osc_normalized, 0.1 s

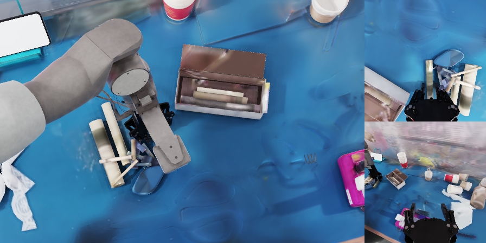R 265 -438 262, 76 32 -57, 38 -93 -1, 70. L 380 50 17, -23 -7 -97, -30 95 0, 26. Camera 164 36 973, 23 -4 -97, -18 -98 0

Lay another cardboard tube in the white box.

[0.000, 0.000, 0.000, 0.000, 0.000, 0.000, -1.00, 0.001, 0.001, -0.003, 0.000, 0.000, 0.000, 0.23]
